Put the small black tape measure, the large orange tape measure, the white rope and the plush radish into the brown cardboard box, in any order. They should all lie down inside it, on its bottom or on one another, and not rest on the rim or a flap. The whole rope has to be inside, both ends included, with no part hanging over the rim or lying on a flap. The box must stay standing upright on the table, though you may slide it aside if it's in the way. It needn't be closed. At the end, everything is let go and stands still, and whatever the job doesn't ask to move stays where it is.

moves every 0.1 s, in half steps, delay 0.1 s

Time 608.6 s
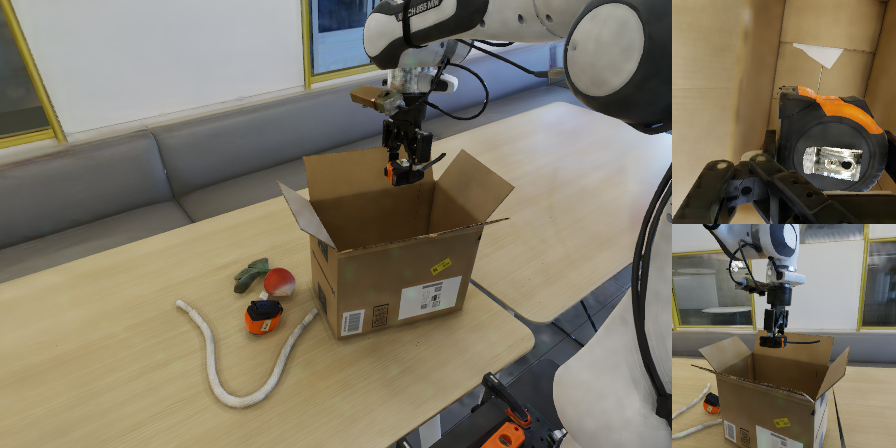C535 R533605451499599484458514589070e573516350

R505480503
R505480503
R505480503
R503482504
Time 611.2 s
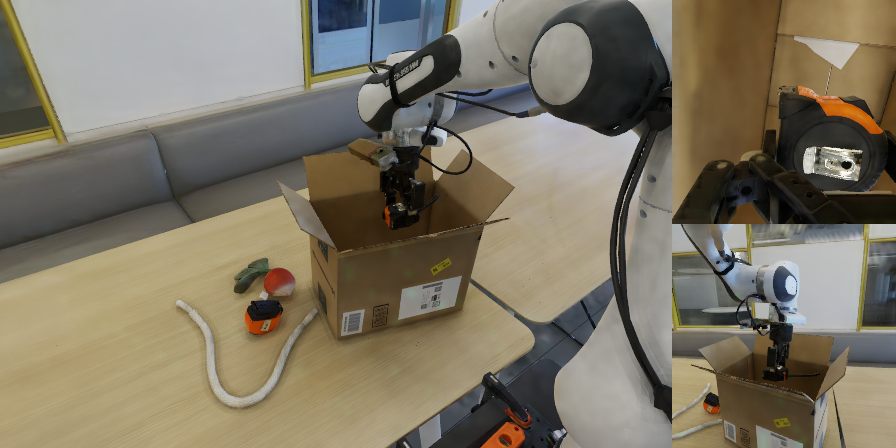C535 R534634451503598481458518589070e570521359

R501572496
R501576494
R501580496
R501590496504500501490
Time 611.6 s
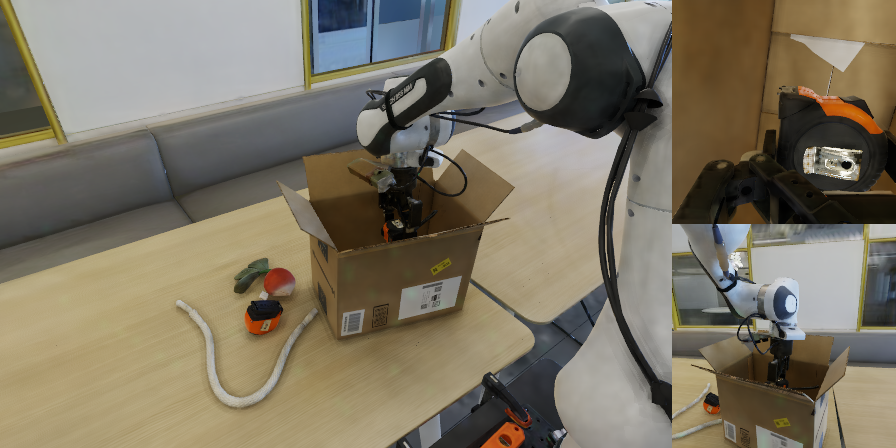C535 R534645451503598481458518589070e568524363

R501570496
R501574496
R501578496
R501590496
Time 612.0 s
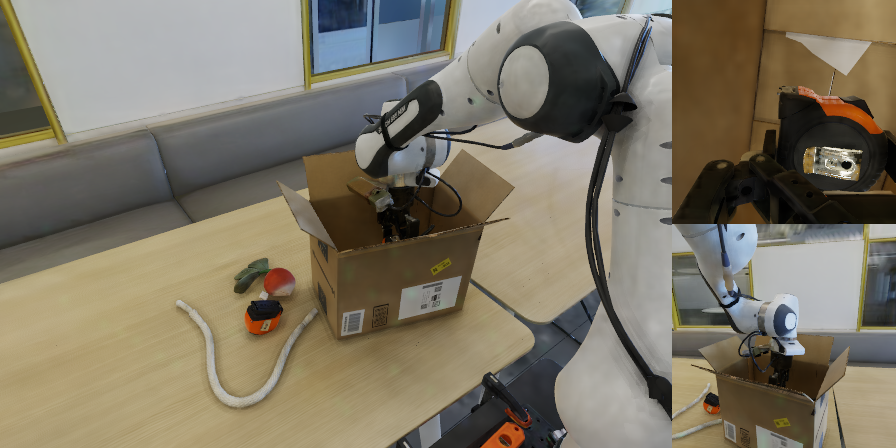C535 R534657451503598482458518589070e567528367

R503570493
R503576493
R501578496
R501582496
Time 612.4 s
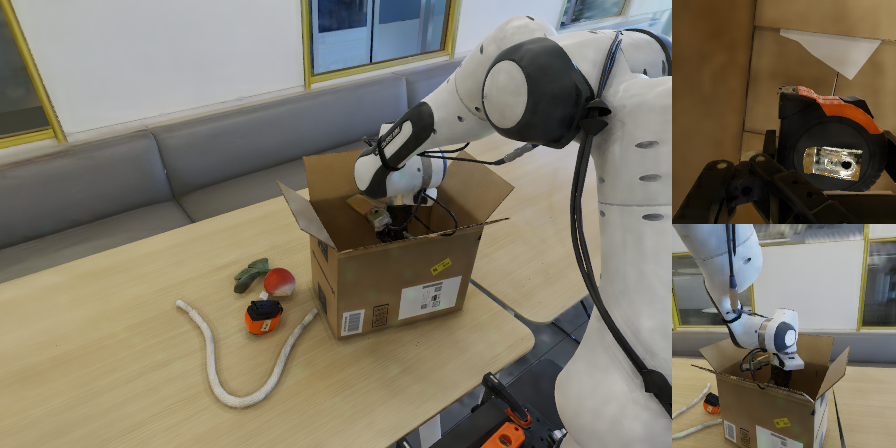C535 R534668450503598482458518589070e565532372

R501568496
R500562498
R500552500
R498544502
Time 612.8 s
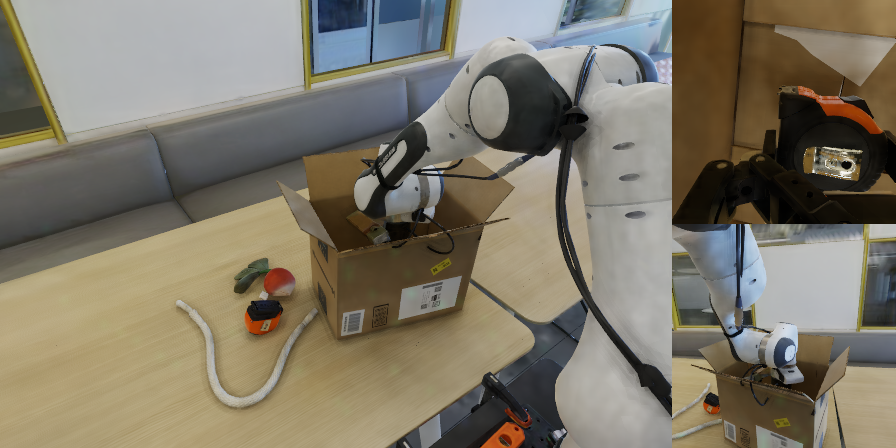C535 R534679450504598482458518589070e563537376

R496538503
R496532503
R496526503
R496524503
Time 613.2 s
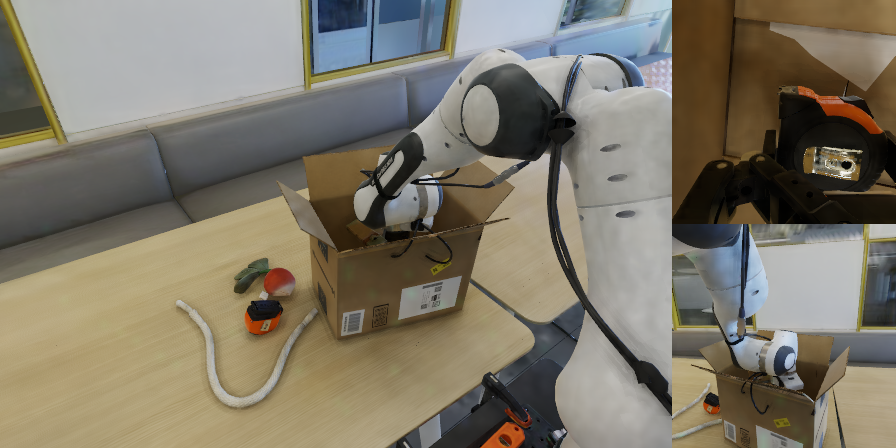C535 R534684449504598482458518589070e562540378

R496522503
R496522503
R498522502
R498518502
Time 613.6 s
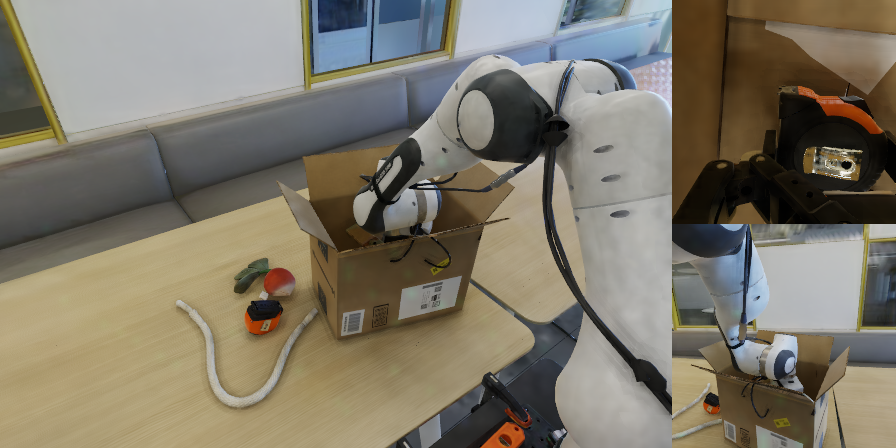C535 R534687450504598482458518589070e561542380

R498512502
R496506503
R496502501
hold
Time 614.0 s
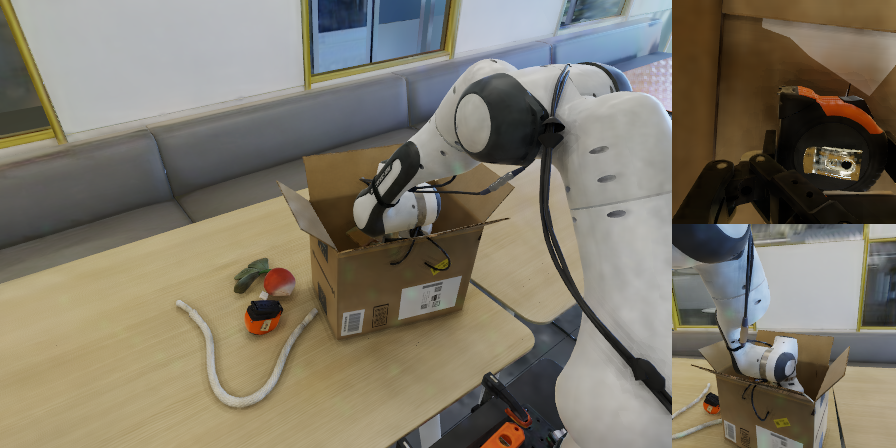C535 R534689450504598482458518589070e561543381

hold
R499502496
R501502494
R501500494
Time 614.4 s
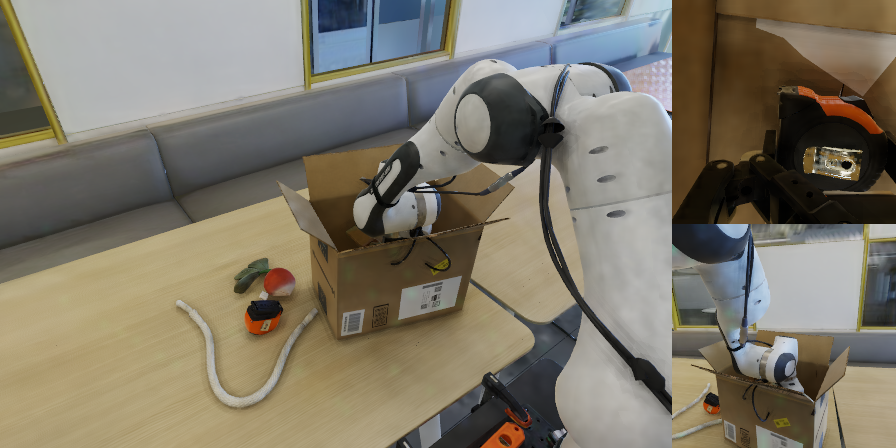C535 R534689451503599483458516589070e561543381

R501500494
R499498496
R499496496
R500496498
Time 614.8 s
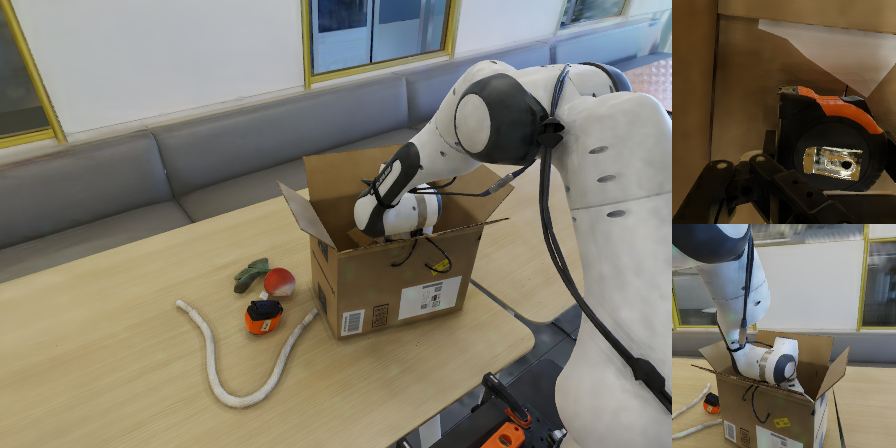C535 R534690450502599483458516589070e561543381

R500496498
R500496498
R500496498
R500496498
R500496498
R500496498
R500496498
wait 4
